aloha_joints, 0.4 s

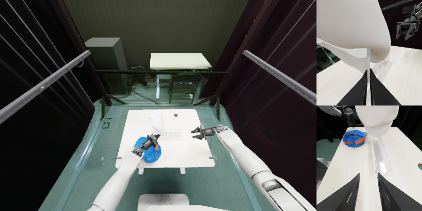R joints -13 -34 22 65 -10 15 75, 542 -234 137, 6 89 -45, 100 -6 1, 39. L joints -3 21 -26 -82 6 -17 23, 534 43 148, 66 -74 -12, -75 -64 -17, 5. Torso joints -170. Base. Camera 158 59 913, 68 -1 -74, -1 -100 0
[-0.055, 0.365, -0.446, -1.437, 0.097, -0.295, 0.399, 0.05, -0.230, -0.590, 0.378, 1.135, -0.180, 0.268, 1.308, 0.44, -0.170, 0.000, 0.000, 0.000]

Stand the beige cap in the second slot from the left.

[-0.055, 0.373, -0.440, -1.426, 0.104, -0.306, 0.406, 0.00, -0.384, -0.475, 0.458, 0.849, -0.117, 0.410, 1.353, 0.45, -0.170, 0.000, 0.000, 0.000]
